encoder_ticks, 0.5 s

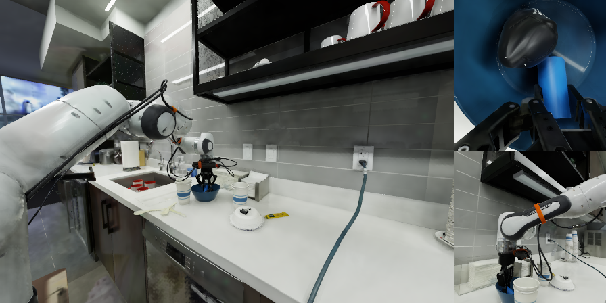R joints 11 47 14 -71 -13 113 -9, 688 258 40, -5 -3 -100, -60 80 0, 30. Camera 111 -438 359, 74 67 -9, 67 -74 0
2174,2584,2210,1240,1902,3338,1942,30

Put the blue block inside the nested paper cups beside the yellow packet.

2165,2532,2207,1217,1914,3321,1959,0
